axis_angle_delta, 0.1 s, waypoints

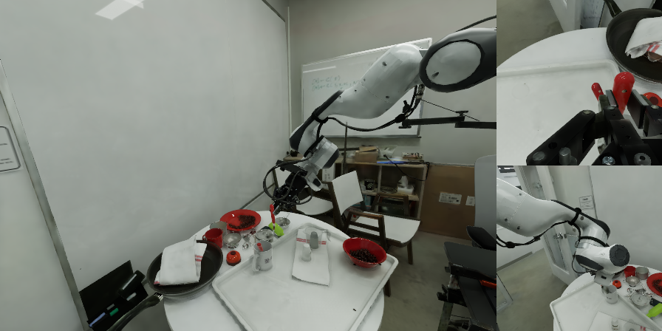R 717 -72 285, 38 65 -65, 89 -45 8, 16. Camera 405 559 647, 54 -81 -25, -84 -54 -6

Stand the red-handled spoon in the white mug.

position: 3.2 -1.2 0.9; rotation: 0.67 0.07 -0.74 22.2; gripper: 0.0
